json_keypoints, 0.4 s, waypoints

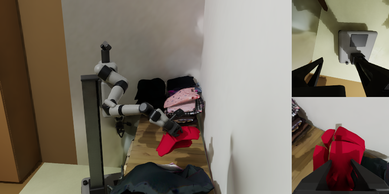R 355 -670 238, 75 13 -65, 17 -99 1, 37. L 154 247 -221, 6 -1 -100, 0 -100 1, 89. Base. Camera -153 -1857 919, 24 91 -34, 97 -25 0
{"right": {"points": [264.3, -684.7, 315.6, 350.0, -641.6, 238.1, 359.6, -697.6, 238.4]}, "left": {"points": [146.3, 247.5, -101.7, 154.0, 192.2, -221.1, 153.6, 301.5, -221.8]}, "base": [0.0, 0.0, 0.000]}

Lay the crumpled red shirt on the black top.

{"right": {"points": [288.1, -597.1, 391.2, 382.9, -559.5, 327.1, 388.2, -578.8, 326.7]}, "left": {"points": [146.2, 247.5, -102.0, 153.9, 192.2, -221.4, 153.5, 301.4, -222.1]}}
